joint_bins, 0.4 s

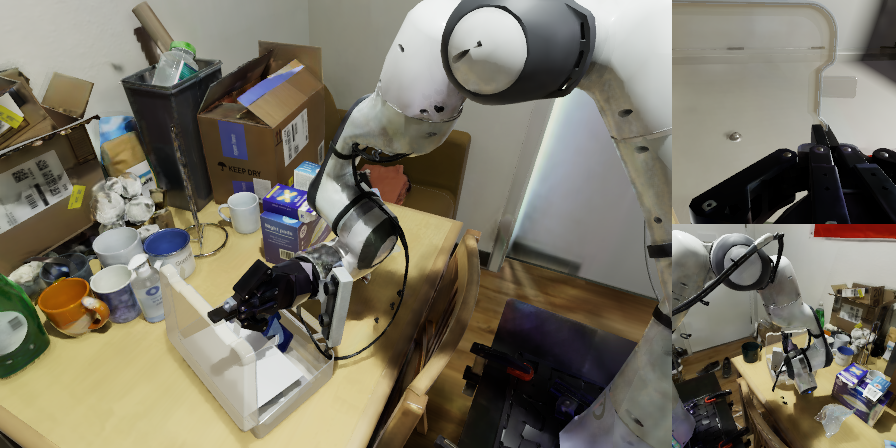R joints -10 39 -3 -124 98 79 -73, 551 154 212, 28 94 20, -5 -19 98, 3. Camera 214 420 673, 39 -70 -60, -88 -48 0

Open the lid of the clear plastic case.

129 129 126 129 129 127 128 0
